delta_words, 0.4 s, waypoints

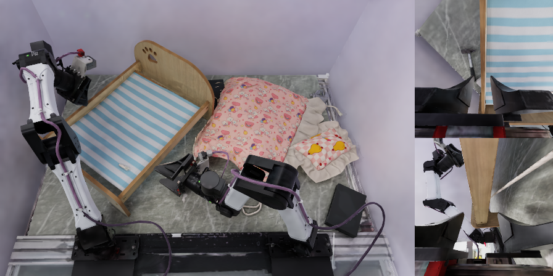R -124 868 384, -82 9 56, 8 100 -4, 86. L -426 811 647, 29 87 39, 81 -1 -59, 42. Camera 969, 2 86 52, 100 -3 0

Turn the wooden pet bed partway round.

R left 41 down 1 away 30 tipaway 0 L right 14 down 49 away 18 tipnear 1 close 6
